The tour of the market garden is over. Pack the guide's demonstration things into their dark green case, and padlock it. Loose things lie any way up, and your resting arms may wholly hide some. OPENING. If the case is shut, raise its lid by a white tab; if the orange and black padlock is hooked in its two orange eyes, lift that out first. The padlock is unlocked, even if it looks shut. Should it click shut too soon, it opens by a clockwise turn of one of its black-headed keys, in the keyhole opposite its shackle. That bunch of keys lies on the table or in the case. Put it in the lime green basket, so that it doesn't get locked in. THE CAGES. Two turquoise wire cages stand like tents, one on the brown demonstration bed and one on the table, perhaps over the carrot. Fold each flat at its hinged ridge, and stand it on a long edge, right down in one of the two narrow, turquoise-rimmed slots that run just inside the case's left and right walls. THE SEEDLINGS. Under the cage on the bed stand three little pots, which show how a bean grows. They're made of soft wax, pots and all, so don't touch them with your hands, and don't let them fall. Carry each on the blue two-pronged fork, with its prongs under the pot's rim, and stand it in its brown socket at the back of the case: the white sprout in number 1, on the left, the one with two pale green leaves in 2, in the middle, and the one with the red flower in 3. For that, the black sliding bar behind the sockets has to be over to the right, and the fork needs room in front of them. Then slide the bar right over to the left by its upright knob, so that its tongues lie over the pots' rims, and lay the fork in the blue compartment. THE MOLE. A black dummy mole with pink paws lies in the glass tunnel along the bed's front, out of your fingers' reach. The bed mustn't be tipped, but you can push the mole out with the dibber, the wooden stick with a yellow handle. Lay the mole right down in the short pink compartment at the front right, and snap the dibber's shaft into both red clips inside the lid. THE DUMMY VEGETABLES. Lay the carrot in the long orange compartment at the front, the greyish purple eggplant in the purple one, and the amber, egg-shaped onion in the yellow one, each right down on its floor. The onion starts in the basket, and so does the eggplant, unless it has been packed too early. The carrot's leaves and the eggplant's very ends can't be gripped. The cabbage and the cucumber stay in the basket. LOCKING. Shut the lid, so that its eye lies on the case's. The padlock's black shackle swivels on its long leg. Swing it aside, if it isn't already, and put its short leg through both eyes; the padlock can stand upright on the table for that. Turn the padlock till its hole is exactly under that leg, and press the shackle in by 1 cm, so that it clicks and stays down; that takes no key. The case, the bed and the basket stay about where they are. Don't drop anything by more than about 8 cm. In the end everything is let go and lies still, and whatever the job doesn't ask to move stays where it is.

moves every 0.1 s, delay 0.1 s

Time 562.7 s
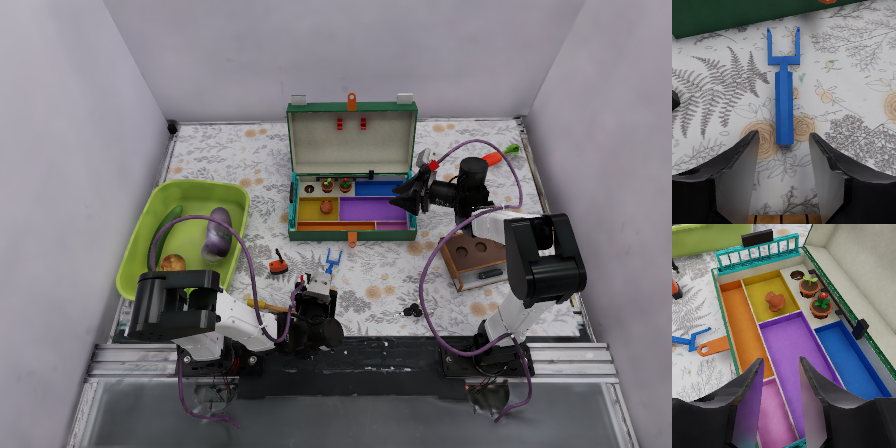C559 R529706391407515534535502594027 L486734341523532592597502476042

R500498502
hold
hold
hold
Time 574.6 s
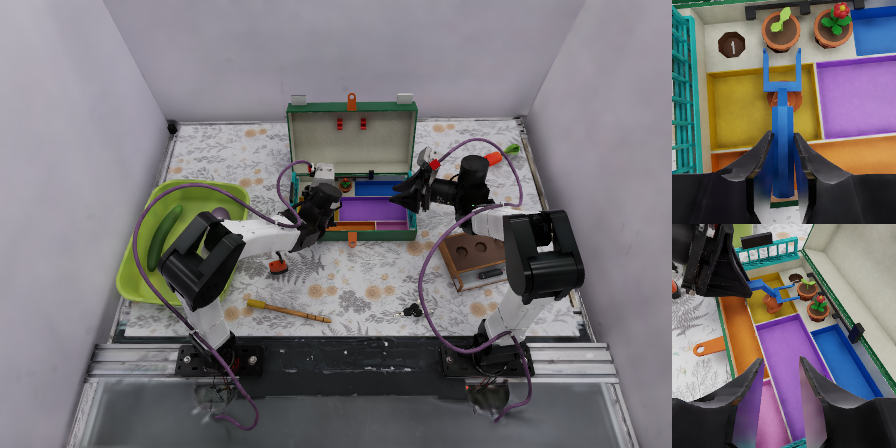C559 R529705392407514533534500594027 L486726395508556582600500490015

L499499495
L498498495
L498497494
L498497493
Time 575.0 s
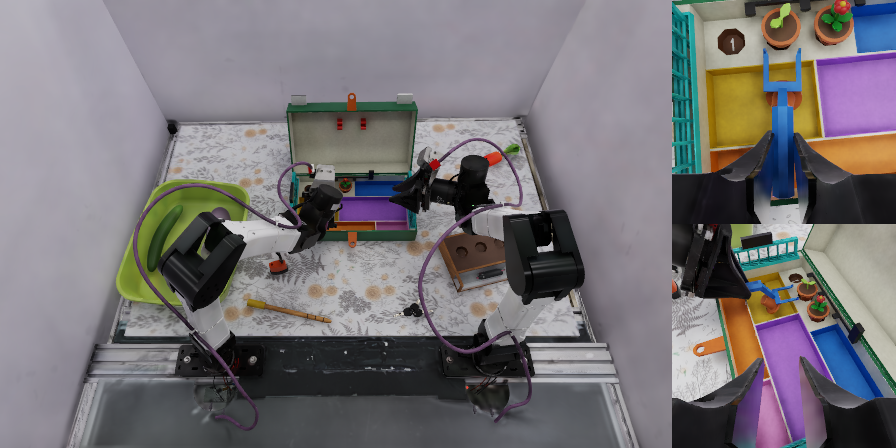C559 R529705392407514533534500594027 L486727394508556582600500490015

L498497492
L499497493
L499497493
L498497493
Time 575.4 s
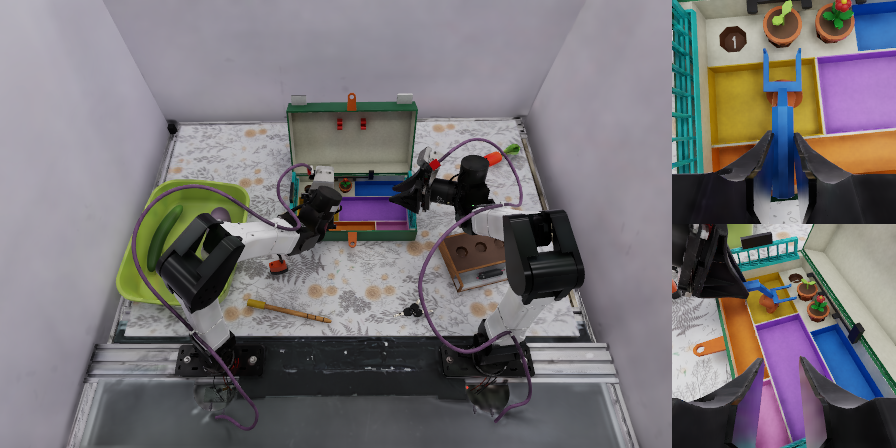C559 R529705392407514533534500594027 L486727394508556583600500491016

L498497493
L498497492
L498498492
L497498491
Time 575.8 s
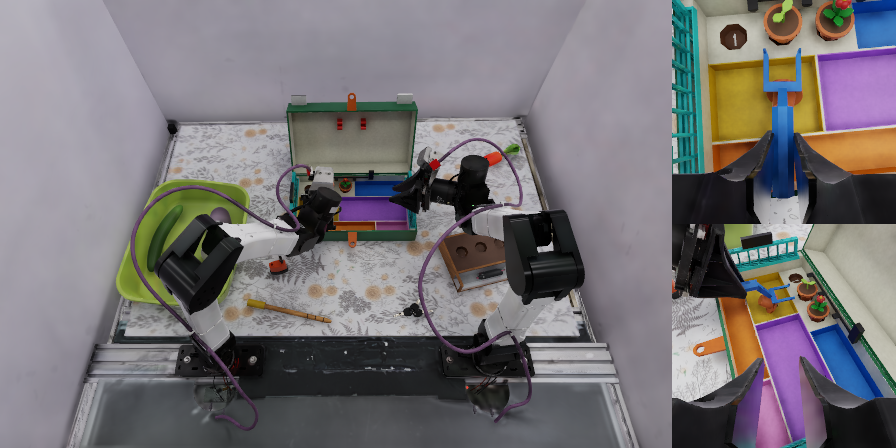C559 R529705392407514533534500594027 L486727393508556583600500491016

L497498492
L497498492
L497498492
L497498491
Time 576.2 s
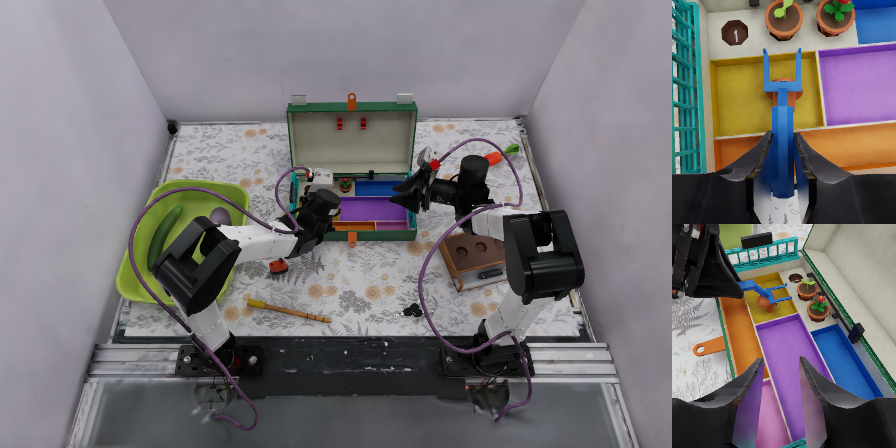C559 R529705392407514533534500594027 L485726392508556583600500490016

L497498491
L497498491
L497498492
L497498493
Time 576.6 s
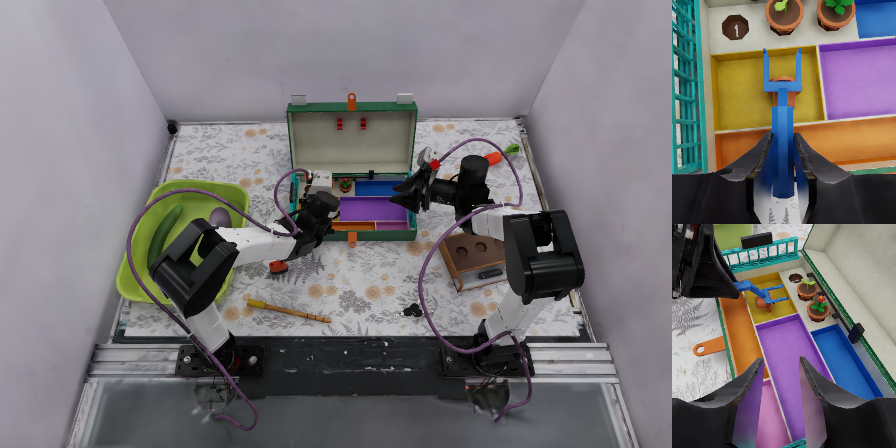C559 R529705392407514533534500594027 L485727390508556583600500490016

L497498495
L497498496
L497498496
L497498496
L498498496
